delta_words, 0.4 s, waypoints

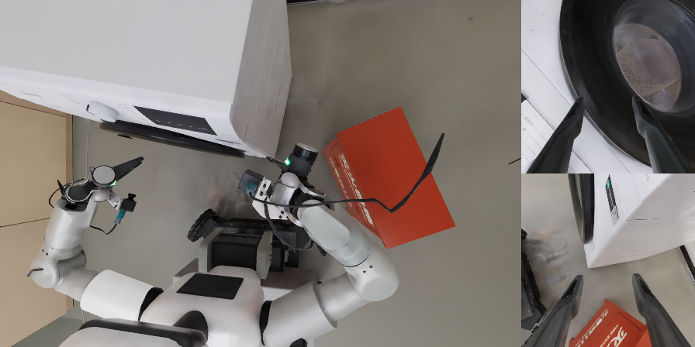R -69 469 13, -57 70 44, 39 -23 89, 41. L -411 533 28, 51 66 55, -68 70 -22, 41. Camera 1236, -16 99 0, 99 16 0

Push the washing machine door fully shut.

done
